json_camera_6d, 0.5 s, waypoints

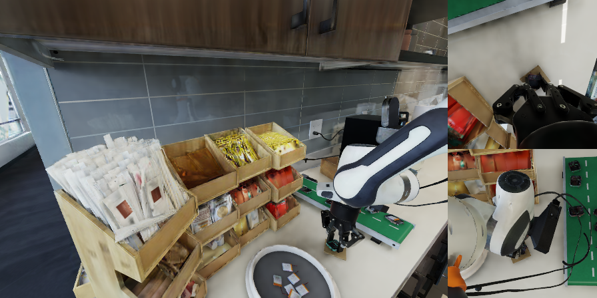R 373 319 600, -5 96 28, 29 28 -92, 36. Camera 528, -4 -95 -32
{"arm": {"position": [0.373, 0.319, 0.600], "rotation": [0.956, -0.036, 0.291, 0.289, 0.279, -0.916], "gripper": 0.036}}

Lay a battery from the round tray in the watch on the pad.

{"arm": {"position": [0.368, 0.284, 0.583], "rotation": [0.958, -0.032, 0.286, 0.282, 0.295, -0.913], "gripper": 0.054}}
